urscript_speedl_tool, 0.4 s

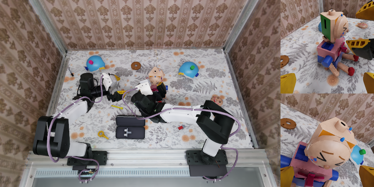R 46 786 485, 17 27 95, 86 -51 -2, 81. L -119 773 485, 86 27 43, 44 1 -90, 82. Camera 958, -2 87 49, 100 3 0

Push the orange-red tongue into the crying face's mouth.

speedl(in_tool([-0.026, 0.065, 0.012, 0.51, -0.33, -0.28]), a=5) # right
rq_move(35) # right
speedl(in_tool([0.000, 0.000, 0.000, 0.00, 0.00, 0.00]), a=5) # left
rq_move(29) # left
